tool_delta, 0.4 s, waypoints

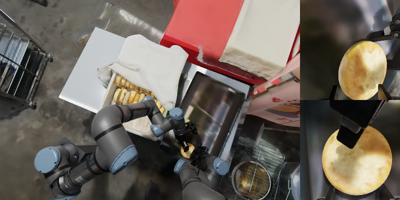R 283 1328 -63, -22 97 14, 56 0 83, 63. L 214 1311 -16, 23 78 -59, 29 -63 -72, 58. Camera 1346, 0 98 22, 100 0 0

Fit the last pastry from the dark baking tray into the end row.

R513499506505500480499 L500499503500500500501
